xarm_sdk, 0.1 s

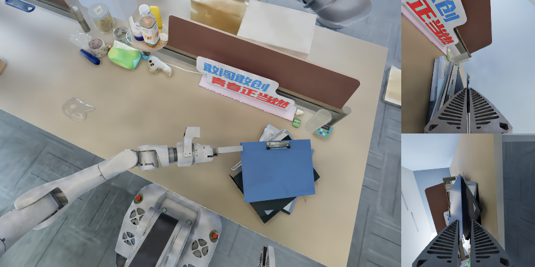R 203 -385 113, 96 14 -25, -27 17 -95, 24. L 488 -162 165, 53 -83 -18, -15 -30 94, 2. Base. Camera 211 -126 949, 32 14 -93, 41 -91 0
right.set_servo_cartesian([203.2, -384.8, 112.8, -104.6, 11.5, -84.8])
right.set_gripper_position(172)
left.set_servo_cartesian([488.5, -162.3, 165.2, 100.7, -16.3, 29.8])
left.set_gripper_position(13)
base.move(0.0, 0.0, 0.0)

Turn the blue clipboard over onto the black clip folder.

right.set_servo_cartesian([203.3, -384.8, 112.6, -104.6, 11.5, -84.8])
right.set_gripper_position(179)
left.set_servo_cartesian([486.2, -165.4, 148.8, 100.4, -14.0, 30.2])
left.set_gripper_position(0)
base.move(-0.2, -0.2, 0.0)
